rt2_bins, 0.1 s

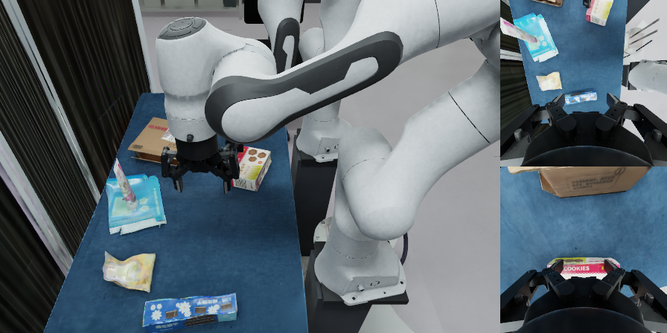R 284 -129 50, -2 1 -100, -37 -93 0, 85. L 330 240 310, 0 0 -100, -100 4 0, 85. Camera 236 740 847, 0 -72 -69, -100 0 0

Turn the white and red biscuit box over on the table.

0 130 127 128 128 130 128 0 128 128 128 128 128 128 0
